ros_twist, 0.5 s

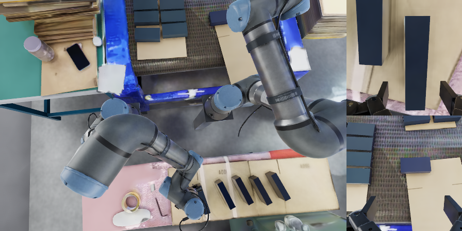R 381 -326 553, 48 -1 -88, 0 -100 1, 87. L -431 -36 110, 4 1 -100, -27 96 0, 68. Camera -200 16 1171, 17 -2 -98, -11 -99 0

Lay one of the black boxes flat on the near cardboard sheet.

right_twist: {linear: {x: 0.000, y: 0.000, z: 0.000}, angular: {x: 0.00, y: 0.00, z: 0.00}}
right_gripper: {position: 0.087}
left_twist: {linear: {x: -0.013, y: 0.004, z: -0.029}, angular: {x: 0.05, y: -0.17, z: -0.01}}
left_gripper: {position: 0.062}
